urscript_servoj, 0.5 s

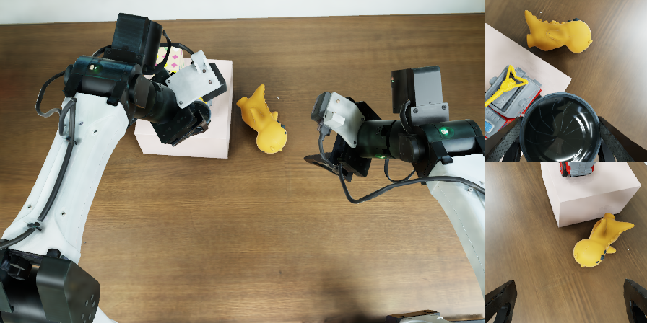R joints 6 81 68 -47 -37 -54, 327 -113 222, 33 65 -68, 92 -39 8, 76. L joints -14 99 96 -64 22 45, 376 96 227, 25 -45 -86, -88 -47 -1, 53. Camera 21 36 895, 37 -3 -93, -4 -100 1
servoj([0.0984, 1.4196, 1.1887, -0.8176, -0.6535, -0.9500]) # right
rq_move(49) # right
servoj([-0.2393, 1.7340, 1.6690, -1.1142, 0.3877, 0.7840]) # left
rq_move(110) # left

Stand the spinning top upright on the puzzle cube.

rq_move(47) # right
servoj([-0.1644, 1.9470, 1.9132, -1.0655, 0.2760, 0.5183]) # left
rq_move(191) # left
